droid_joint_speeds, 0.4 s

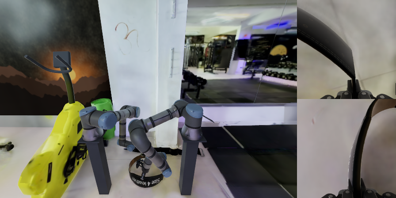R joints 18 -197 -104 47 87 31, 24 21 124, -4 28 -96, 97 -24 -11, 13. L joints -111 -197 -84 18 66 -94, 344 -2 68, -4 -41 -91, 95 -30 9, 7. Camera -740 -78 1212, 94 2 -34, 2 -100 -2

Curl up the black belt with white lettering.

[-0.07, -0.02, -0.02, 0.04, 0.10, -0.32, 1.00, 0.07, 0.01, -0.11, -0.04, -0.02, 0.33, 1.00]
